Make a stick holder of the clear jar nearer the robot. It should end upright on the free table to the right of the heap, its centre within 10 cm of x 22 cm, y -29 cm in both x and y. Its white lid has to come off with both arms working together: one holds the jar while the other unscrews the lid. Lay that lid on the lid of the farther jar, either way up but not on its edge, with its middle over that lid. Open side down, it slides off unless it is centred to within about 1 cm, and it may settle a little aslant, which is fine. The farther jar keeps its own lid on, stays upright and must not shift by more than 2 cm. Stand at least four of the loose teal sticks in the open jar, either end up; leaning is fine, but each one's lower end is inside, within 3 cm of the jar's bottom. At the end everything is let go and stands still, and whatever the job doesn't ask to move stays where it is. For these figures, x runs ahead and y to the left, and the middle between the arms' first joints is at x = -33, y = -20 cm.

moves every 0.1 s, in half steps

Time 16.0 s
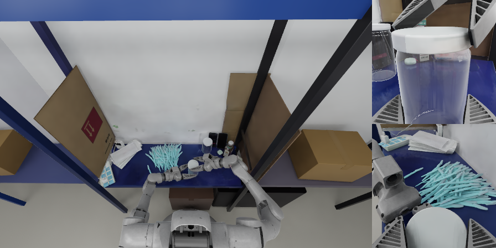C551 R511804396423559525531501595086e603753296 L515829396590525534535501406088e425761298

R502496504500484498490 Le491486524
R500492506502486500490 L494502504
R498490504502484500490 L496502502500502502490
R498490504502484500490 L496502502
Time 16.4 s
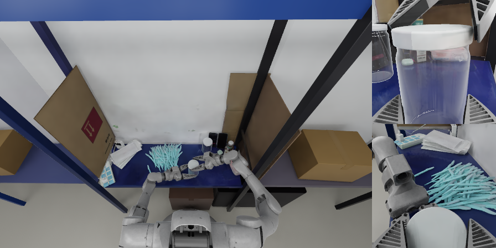C551 R512803396420559513518502598086e601751303 L516829396592525532533500406088e424759301

R498492506504492500490 L496502502
R500496506 L498504502e497492512
R500498504 L498504502e497492512
R498496504 L494504500
